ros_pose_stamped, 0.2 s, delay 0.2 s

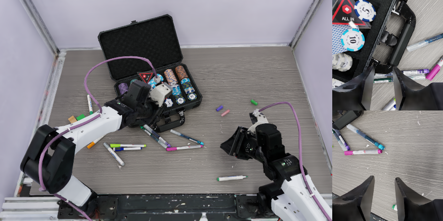R 189 -183 100, 66 44 -61, 5 -84 -55, 32. L 316 69 98, 46 -49 -74, -73 -68 0, 27. Camera -159 8 951, 50 2 -86, -1 -100 -3
right_pose: {position: {x: 0.1890, y: -0.1833, z: 0.1001}, orientation: {x: -0.895, y: 0.077, z: -0.342, w: 0.275}}
right_gripper: {position: 0.0320}
left_pose: {position: {x: 0.3159, y: 0.0692, z: 0.0976}, orientation: {x: 0.855, y: -0.370, z: 0.333, w: 0.144}}
left_gripper: {position: 0.0266}

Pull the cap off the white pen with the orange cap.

right_pose: {position: {x: 0.2005, y: -0.1608, z: 0.1090}, orientation: {x: -0.863, y: 0.160, z: -0.374, w: 0.300}}
right_gripper: {position: 0.0367}
left_pose: {position: {x: 0.3029, y: 0.1384, z: 0.1040}, orientation: {x: 0.844, y: -0.378, z: 0.348, w: 0.151}}
left_gripper: {position: 0.0314}
